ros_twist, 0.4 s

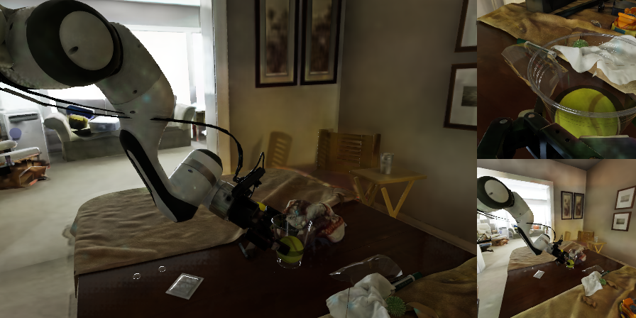R 718 -33 102, 38 -84 -40, -91 -41 -1, 82. Camera 186 -433 492, 64 72 -27, 74 -67 -1

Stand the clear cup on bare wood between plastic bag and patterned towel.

twist: {linear: {x: 0.000, y: -0.001, z: 0.002}, angular: {x: 0.00, y: 0.00, z: 0.00}}
gripper: {position: 0.083}
